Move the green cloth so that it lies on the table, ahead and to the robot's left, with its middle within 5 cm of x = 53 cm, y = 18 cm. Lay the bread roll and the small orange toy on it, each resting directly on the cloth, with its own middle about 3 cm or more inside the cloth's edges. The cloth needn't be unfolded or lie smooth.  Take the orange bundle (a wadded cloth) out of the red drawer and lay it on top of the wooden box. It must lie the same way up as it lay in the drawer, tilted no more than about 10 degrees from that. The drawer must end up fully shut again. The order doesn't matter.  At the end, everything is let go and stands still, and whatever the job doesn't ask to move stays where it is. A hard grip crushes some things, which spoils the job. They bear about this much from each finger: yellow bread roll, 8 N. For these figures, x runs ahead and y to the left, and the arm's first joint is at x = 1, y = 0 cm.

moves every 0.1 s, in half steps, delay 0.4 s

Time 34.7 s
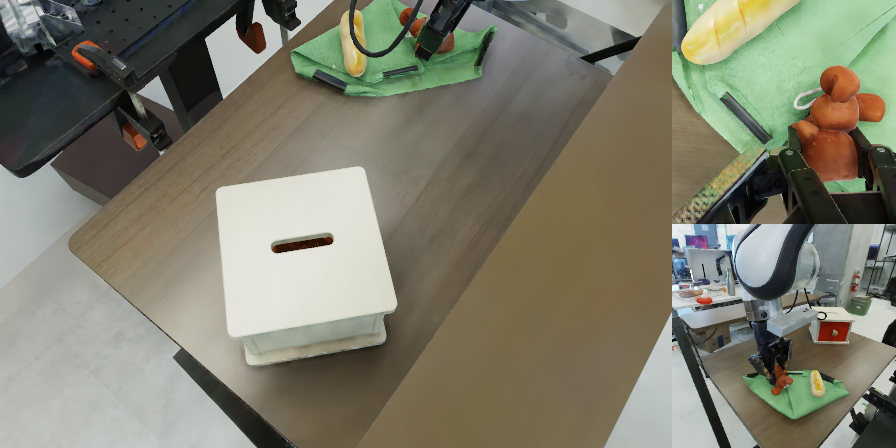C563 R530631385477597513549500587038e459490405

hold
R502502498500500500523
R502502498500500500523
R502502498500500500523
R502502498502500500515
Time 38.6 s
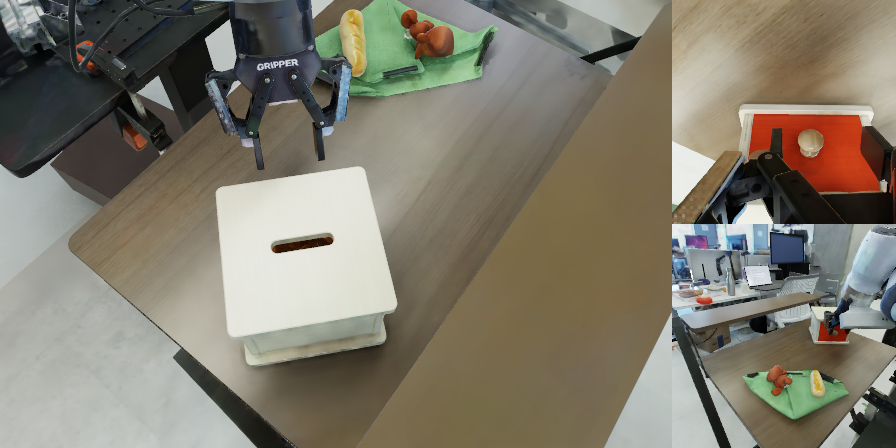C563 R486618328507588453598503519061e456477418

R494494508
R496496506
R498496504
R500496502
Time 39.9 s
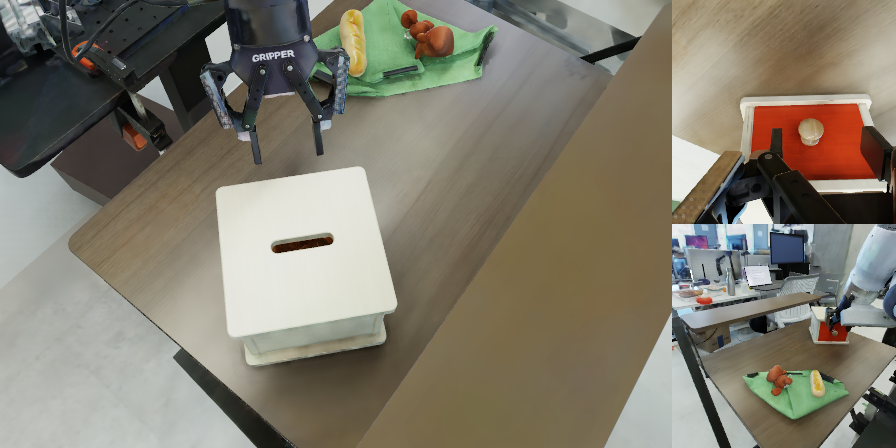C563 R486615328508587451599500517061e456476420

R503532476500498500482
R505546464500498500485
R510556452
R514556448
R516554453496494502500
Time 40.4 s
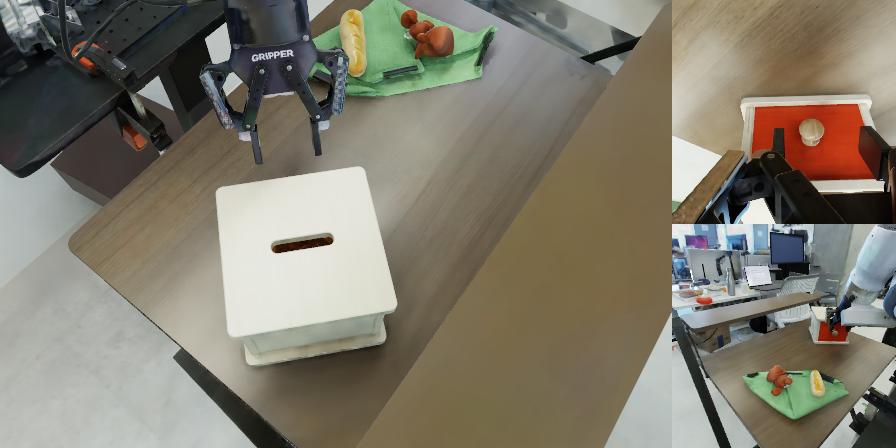C563 R486616328508587451599500516047e456477418

R515542465496494502500
R517532475496492502500
R515524483496494500500
R515520487498494500500
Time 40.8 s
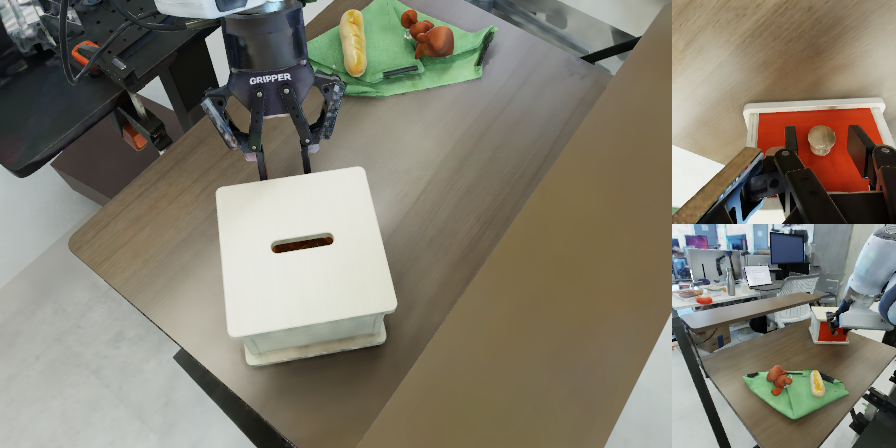C563 R485620324507587452599500515042e457480414

R511518486498494500500
R511518486498494500500
R508516488
R504514490
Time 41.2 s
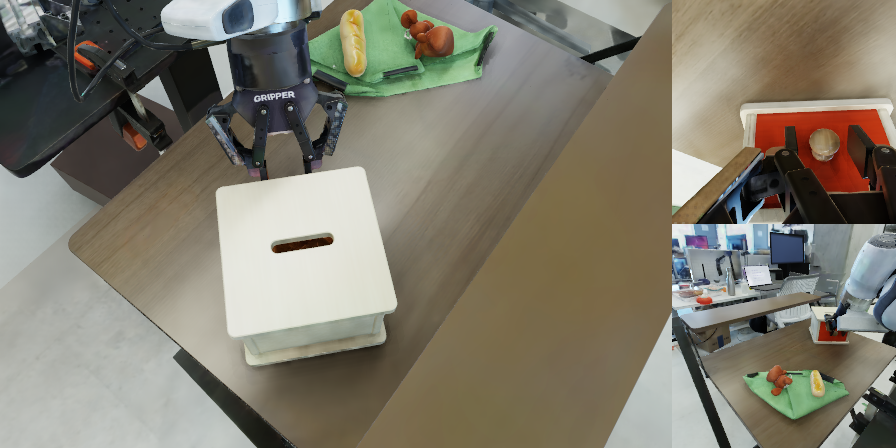C563 R486622322507587452599500515042e458483412

R504510496
R502504498
hold
R500494502
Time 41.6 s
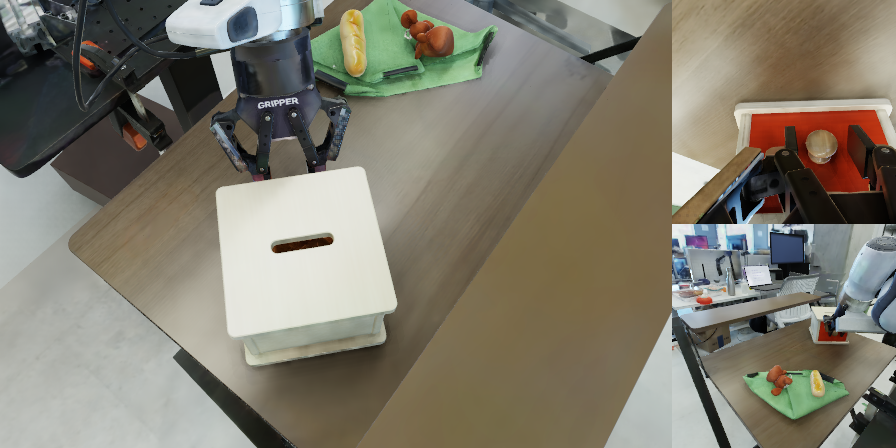C563 R487624321508587451599500517042e459484412

R500494502
R498494504
R498494504
R498494504
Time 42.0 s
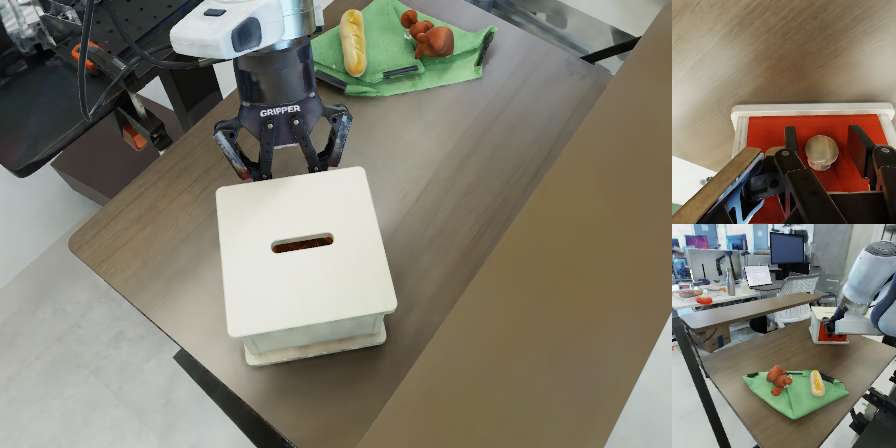C563 R487625320508587451598501518042e459486411

R498494504
R498494504
R498494504
R498496504
R496498504
R494498504
R494500504
R496500502
hold
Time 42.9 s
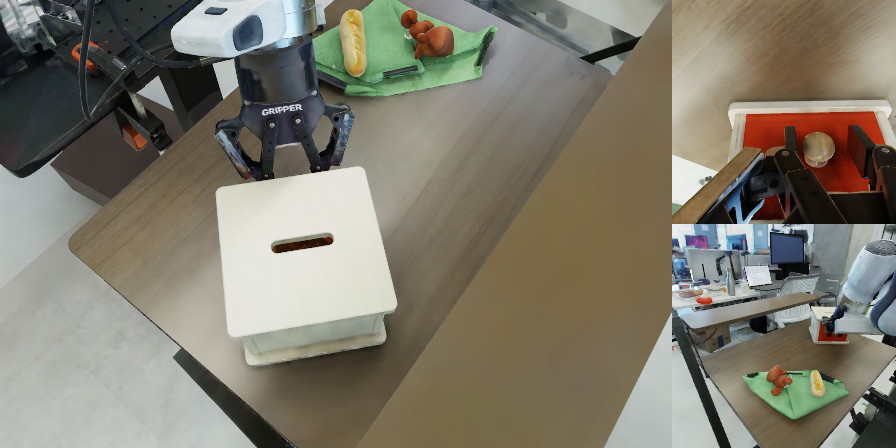C563 R488624320509587451598500518042e459486411

hold
hold
hold
R500500500500500500460
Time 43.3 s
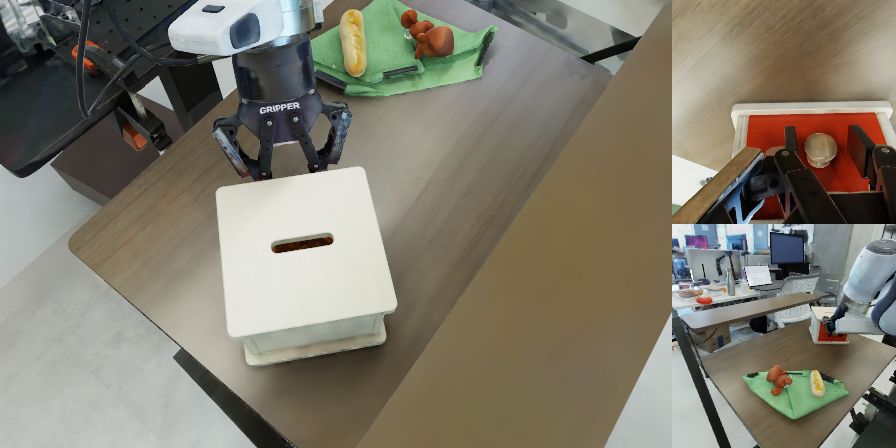C563 R487624320509587451598500518042e459485411

R500500500500500500460
R500500500500500500461
R500500500500500500471
R500500500500500500477
R500500500500500500477
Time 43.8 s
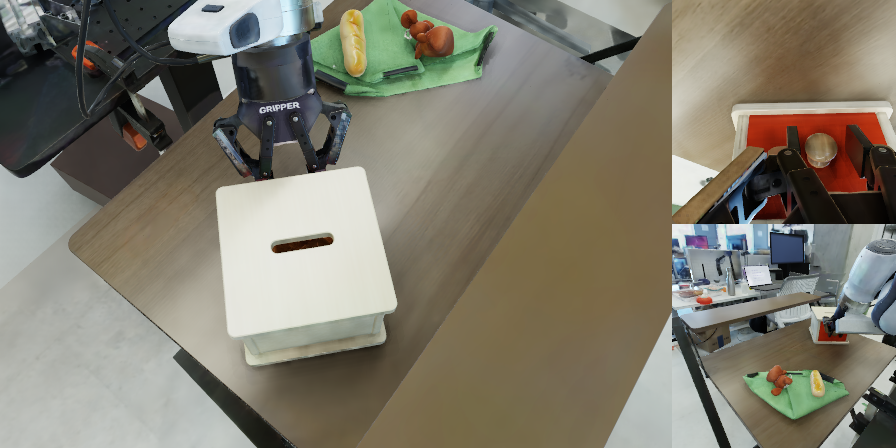C563 R487624320509587451598500518029e459485411

R500500500500500500477
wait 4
R497500520504500500490
R492502542508500502490
R487502572514500503490
R484502595520502505490
R482504611524502505490
R480504617526502507490
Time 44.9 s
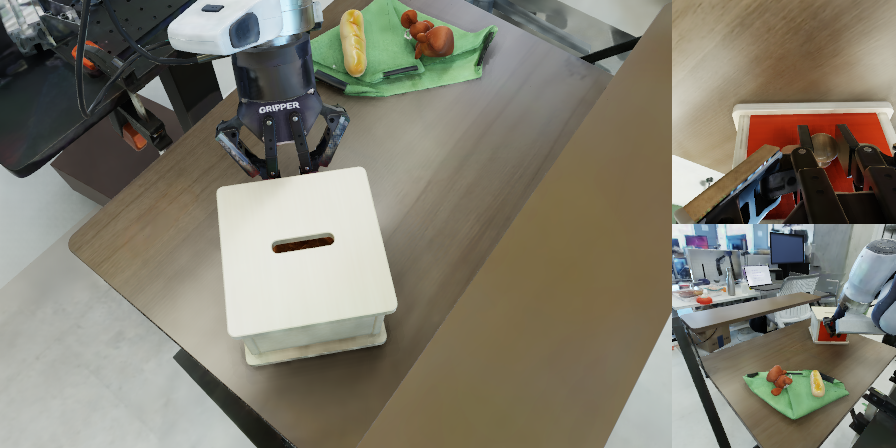C563 R487624321509587452598500518024e458484411

R480504611524500507490
R480504601522500505490
R483504581518500505490
R485504565516500505490
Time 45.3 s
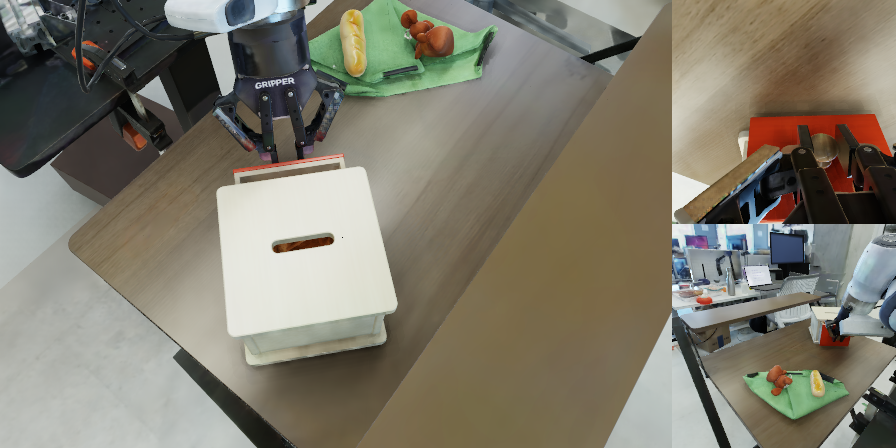C563 R485624333508591459598500518024e455479413

R488504542512500504490
R491504524508500504490
R494504512
R496504506
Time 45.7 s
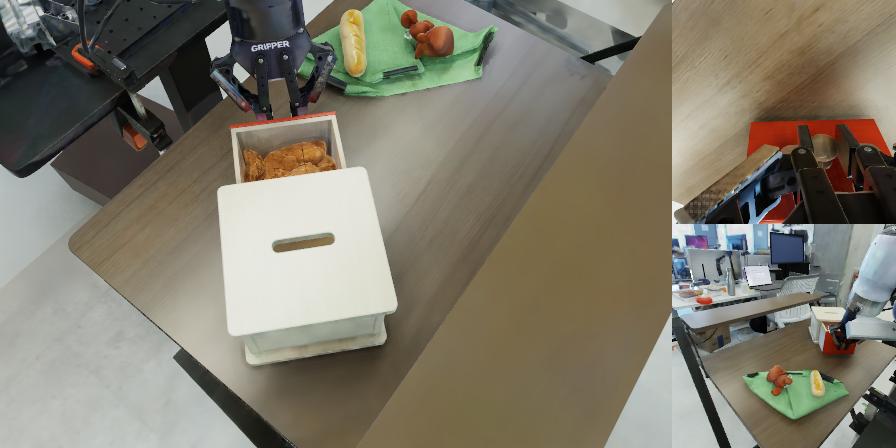C563 R483624345507594467598499517024e451473414

R496504506
R496504506
R496504504
R496504502
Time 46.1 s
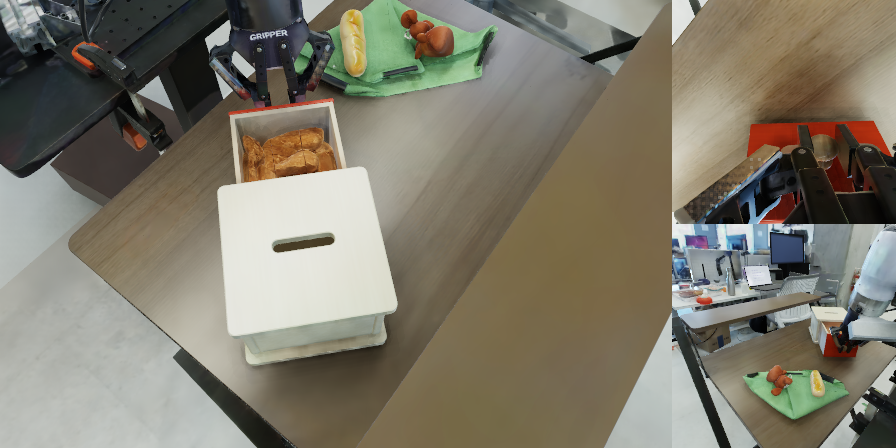C563 R483624348506595469598499517024e450471413

R496504500
R496504500
R496504498
R496504498
R496504498
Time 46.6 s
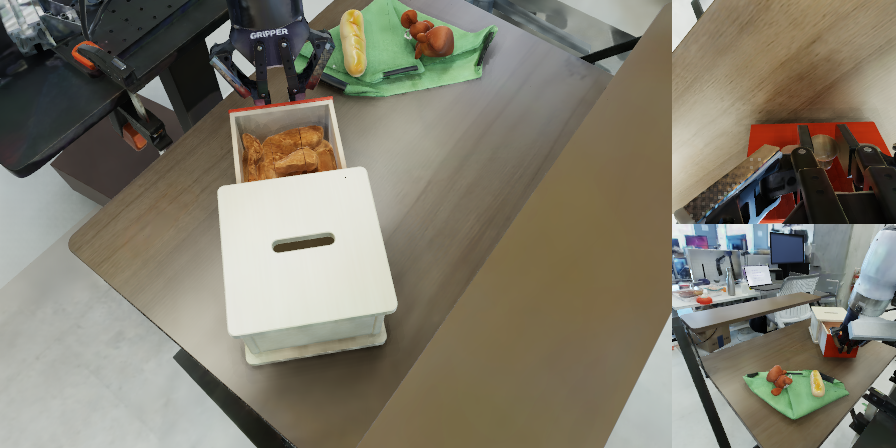C563 R483624349505595470598500518024e449471413

R498504498
R498504498
R498504498
R498504498
R498504498500500500525
R498504498500500500525
R498504498500500500525
R504500496498500498517
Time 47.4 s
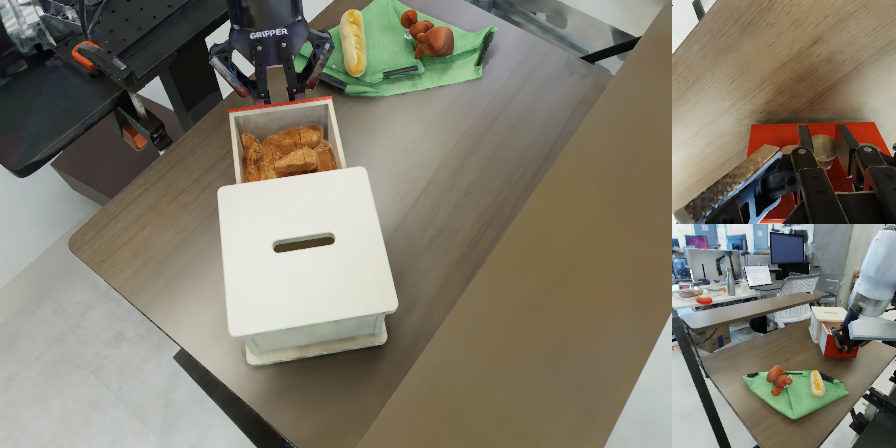C563 R482624349505595470598500518024e449471413

R510498496498500496507
R512496498
R512496498
R512496496
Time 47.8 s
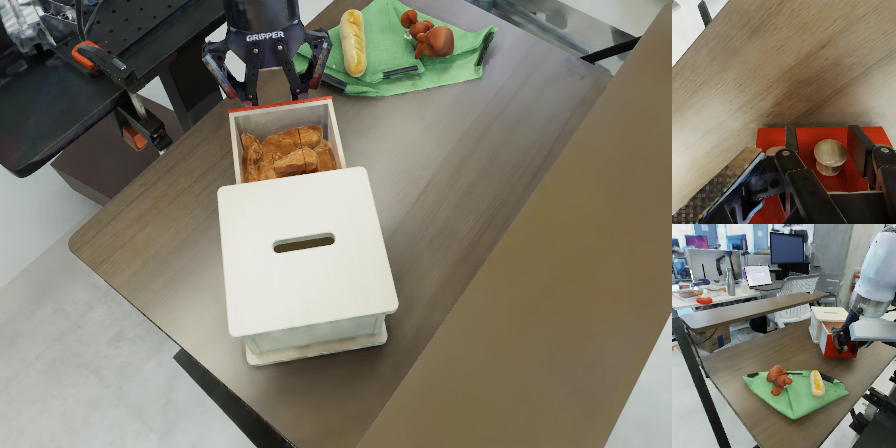C563 R481625349503596471598502518049e449471413

R510496496
R506496496
R504498498
hold
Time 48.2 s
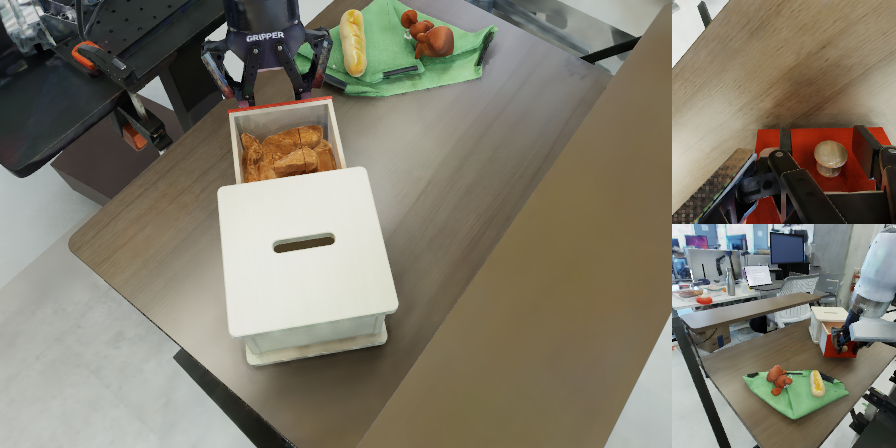C563 R481625349504596471598501518049e449471413

R500482512
R497466526
R495430536504500502500
R490398546510502502500
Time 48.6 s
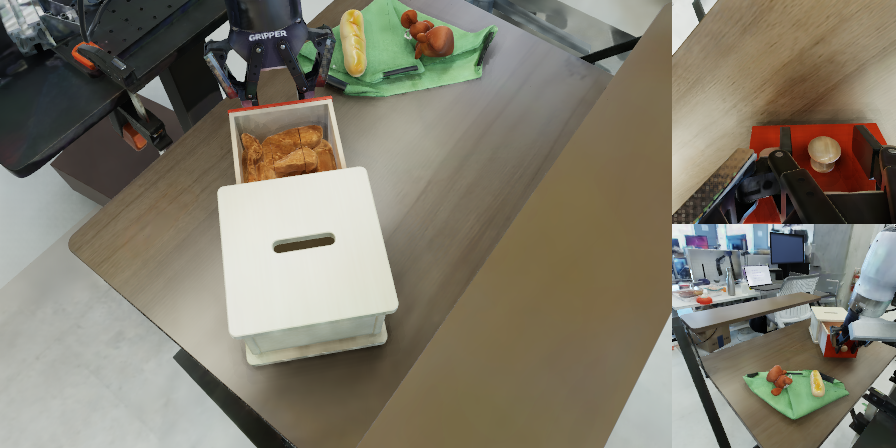C563 R482625348505595470598500518049e449471413

R487362528524502505500
R484336507534502507500
R488346455540502508500
R493366410542500506500
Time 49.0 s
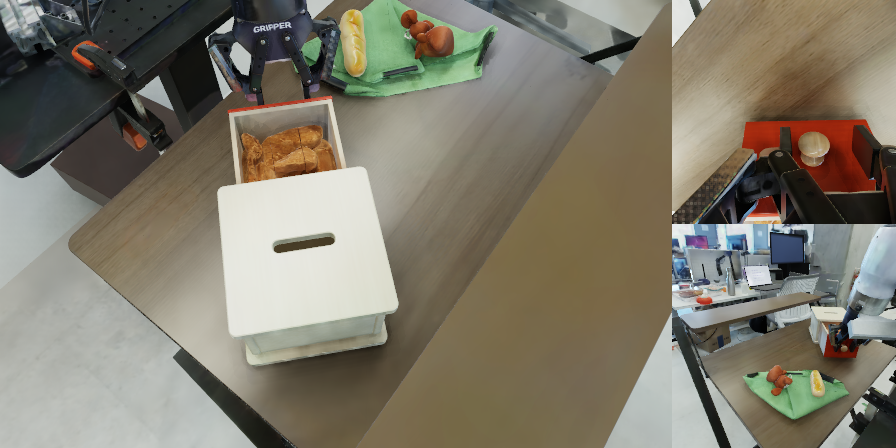C563 R484621350506595469598500519049e445467415

R500426390538498505500
R508486392534498507500
R513546424524498507500
R516584451516498509500
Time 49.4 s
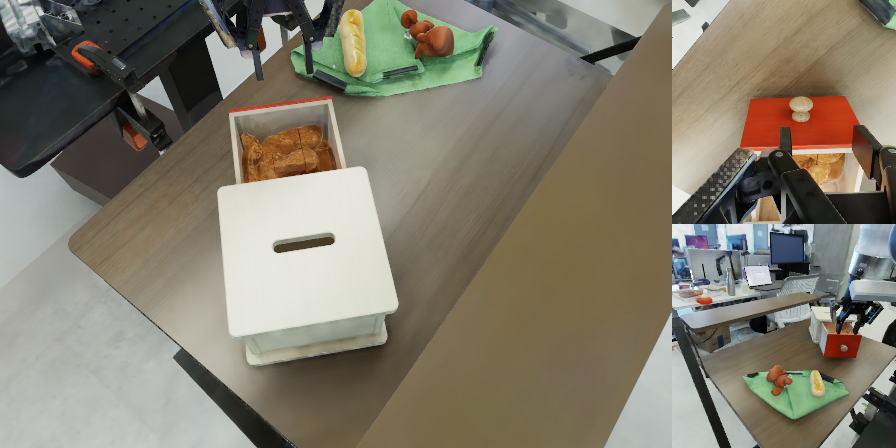C563 R484601346503599485599500516049e431456412

R515594477510498508500
R510584490508498506500
R506552492504498504500
R504524490
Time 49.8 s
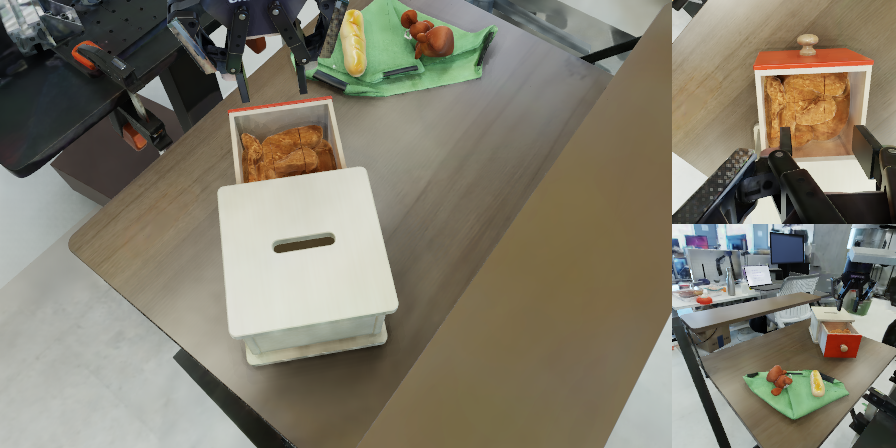C563 R485598331503600497599498516049e427458405

R500506488
R500498490
R498498492
R498500494
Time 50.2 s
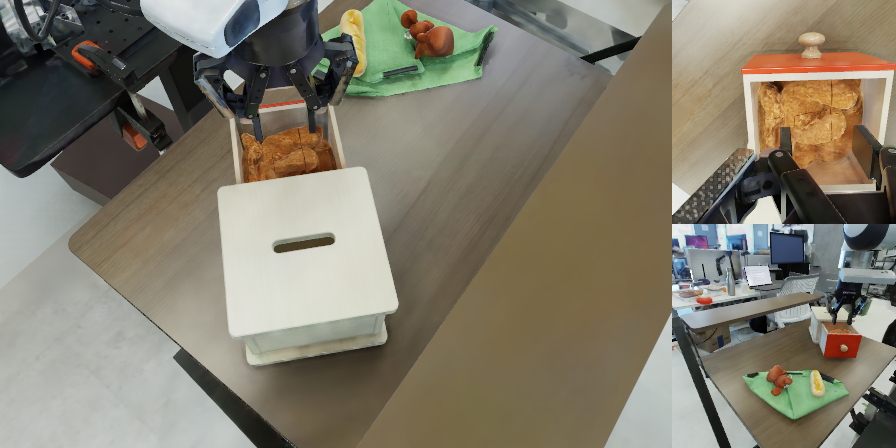C563 R486608331499600500598501517049e433464400

R496502496
hold
hold
hold
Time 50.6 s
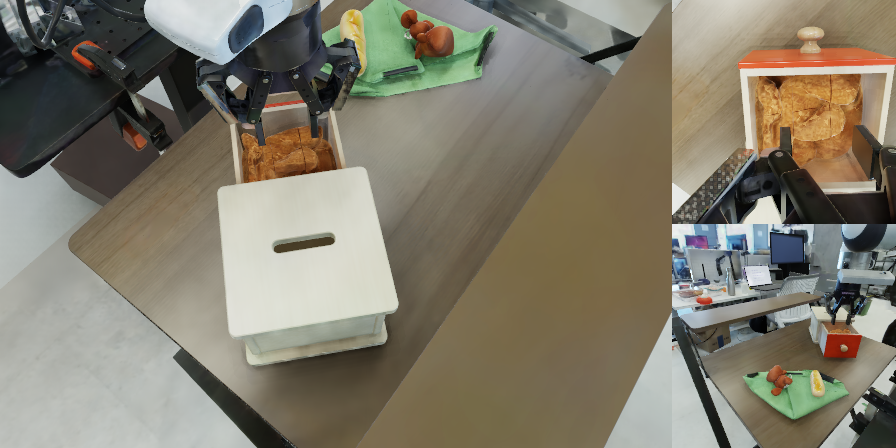C563 R486608330500600499598500517049e433464399

hold
hold
hold
hold
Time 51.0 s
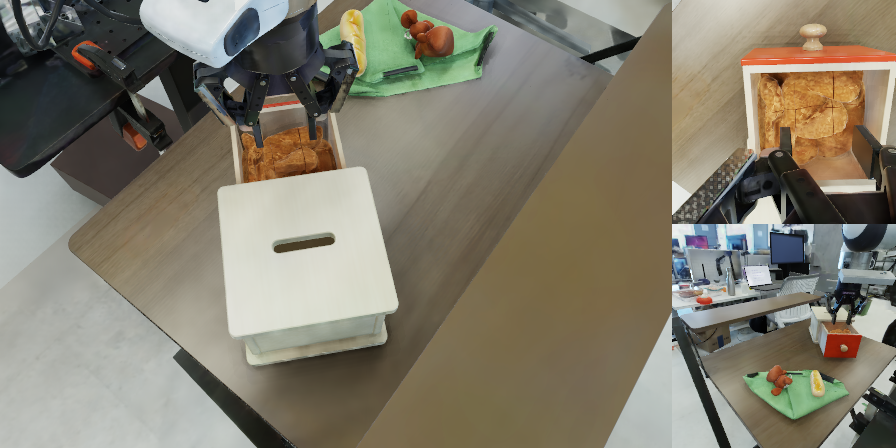C563 R486608330500600500598500517049e433465399

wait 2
R502514496
R506532492
R504542494
R502548496
R500544498
R500538500
R502526498
R504514496
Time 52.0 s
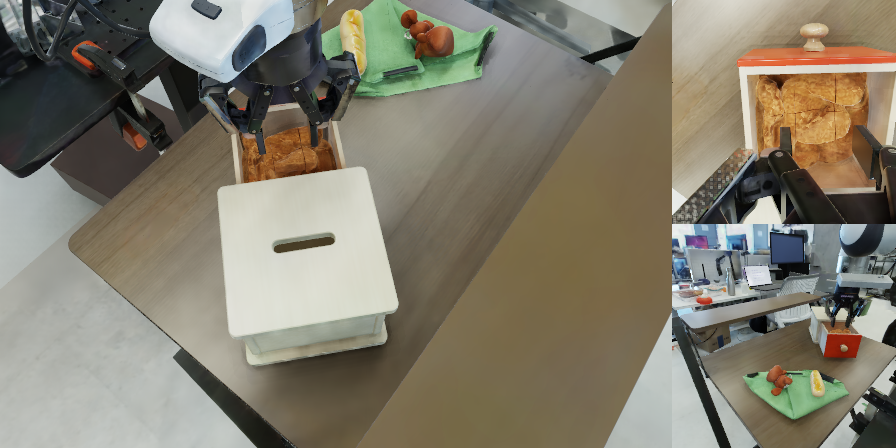C563 R486613330498600501598502518049e435467397

R506506496
R506502496
R506502496
R506502496
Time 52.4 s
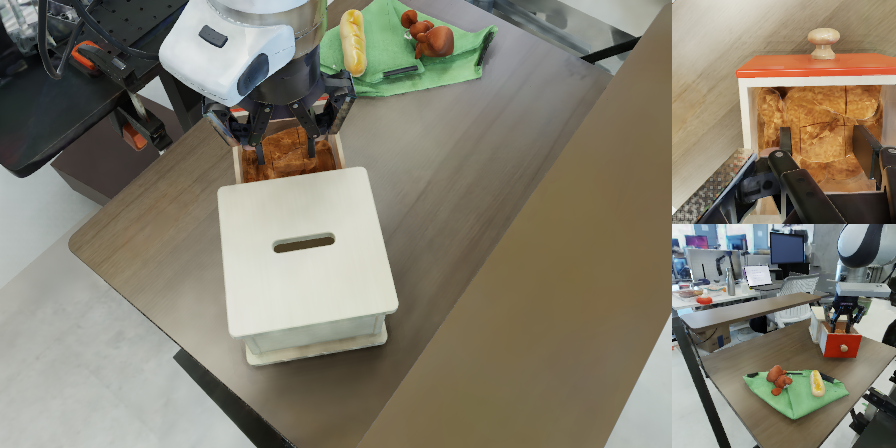C563 R485617331497600501598502518049e437469396

R504504496
R502504500
hold
hold
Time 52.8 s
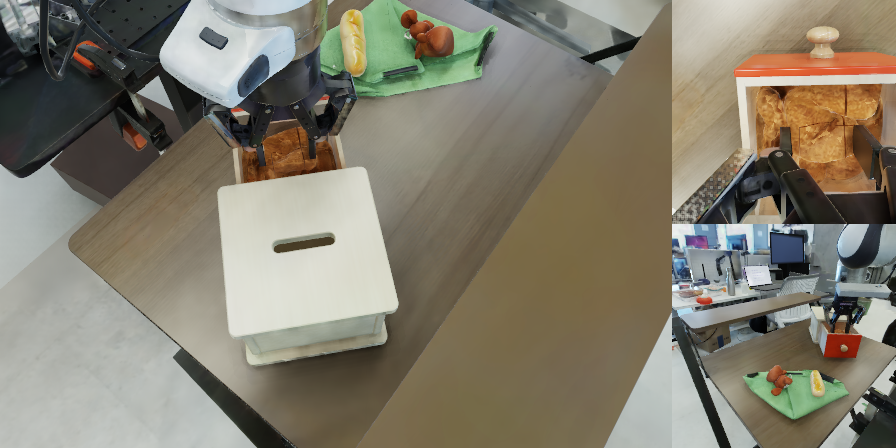C563 R486617330498600501598501518049e437470396

R498500504
R496500504
R496500504
R498500504
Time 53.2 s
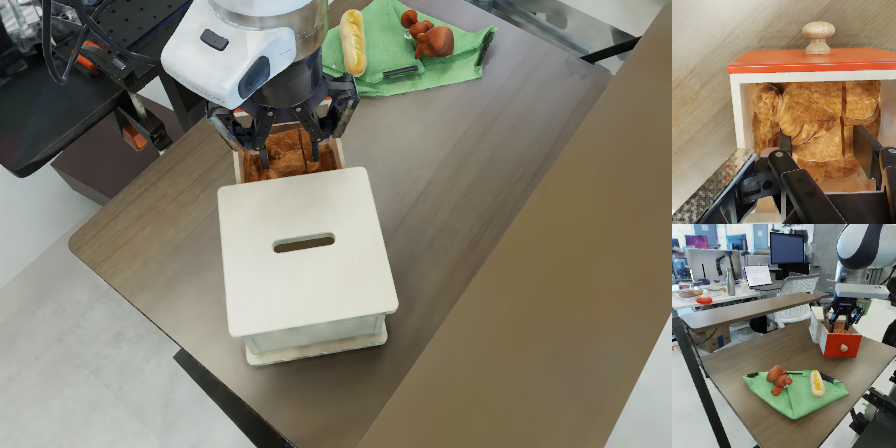C563 R486617330499600500598501517049e437470395

hold
hold
hold
hold
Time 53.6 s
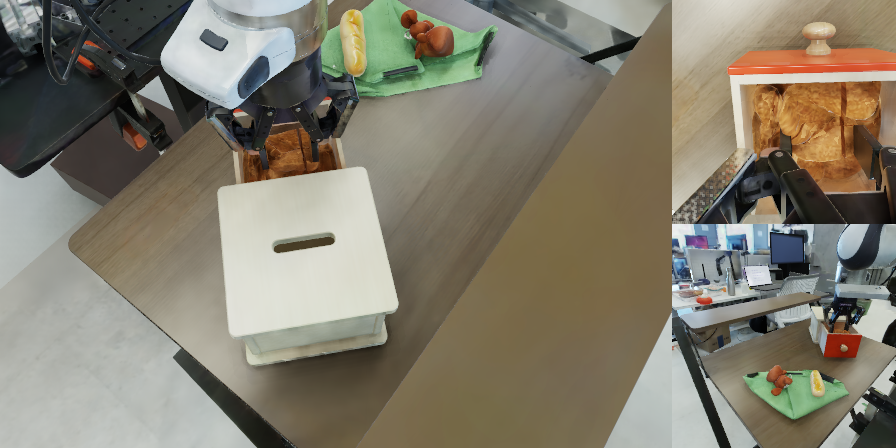C563 R486618330500600500598501517049e437470395

hold
hold
hold
hold
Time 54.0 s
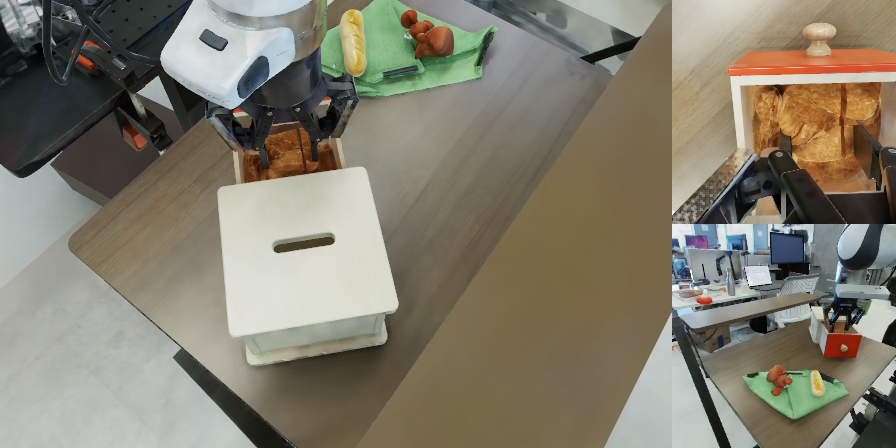C563 R486618330499600500598501518049e437470395

R498498500502500500460
R498498500502500500460
R498498500502500500460
R498498502502500500464
R500498502502500500469
R500498502502500500469
R500498502502500500469
